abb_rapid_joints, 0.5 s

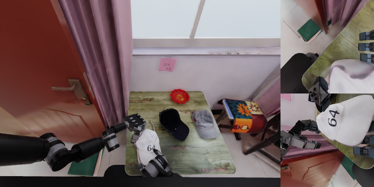R joints 104 -112 -86 -34 148 -58 15, 316 -68 161, 93 36 -7, 28 -60 74, 97, tips -112 -47 142, -146 -157 135, -123 -179 132, -96 -197 128. L joints -108 -90 -70 26 -147 -9 -22, 455 52 146, -39 37 -84, 90 -2 -43, 114, tips -111 41 144, -163 176 127, -136 197 129, -110 216 121. Torso joints 35. Base. Camera 43 -2 1088, 66 1 -75, 1 -100 0
T_ROB_R: MoveAbsJ [103.8,-112.3,-86.5,-34.4,148.2,-57.6,14.8], vmax, fine, tool0;
T_ROB_R: g_MoveTo 97.3;
T_ROB_R: Set_thumb [-111.6,-46.5,141.7];
T_ROB_R: Set_index [-146.3,-156.5,135.0];
T_ROB_R: Set_middle [-123.0,-179.0,131.8];
T_ROB_R: Set_ring [-96.0,-197.0,127.5];
T_ROB_L: MoveAbsJ [-108.1,-90.2,-70.4,25.5,-147.0,-9.2,-21.9], vmax, fine, tool0;
T_ROB_L: g_MoveTo 114.0;
T_ROB_L: Set_thumb [-111.2,41.3,144.2];
T_ROB_L: Set_index [-162.7,176.0,127.0];
T_ROB_L: Set_middle [-136.2,197.1,129.2];
T_ROB_L: Set_ring [-109.8,216.2,121.1];
Set_torso [34.7];
Set_base [0.0,0.0,0.0];

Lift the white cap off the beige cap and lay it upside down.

T_ROB_R: MoveAbsJ [103.1,-111.7,-88.8,-31.1,146.4,-52.6,20.1], vmax, fine, tool0;
T_ROB_R: g_MoveTo 75.3;
T_ROB_R: Set_thumb [-111.6,-53.1,138.5];
T_ROB_R: Set_index [-130.9,-138.9,137.6];
T_ROB_R: Set_middle [-107.9,-160.6,135.8];
T_ROB_R: Set_ring [-82.4,-178.7,129.0];
T_ROB_L: MoveAbsJ [-108.1,-90.2,-70.2,25.5,-147.0,-9.2,-22.2], vmax, fine, tool0;
T_ROB_L: Set_thumb [-110.9,41.1,144.3];
T_ROB_L: Set_index [-162.6,175.9,127.1];
T_ROB_L: Set_middle [-136.1,197.0,129.3];
T_ROB_L: Set_ring [-109.4,215.7,121.4];
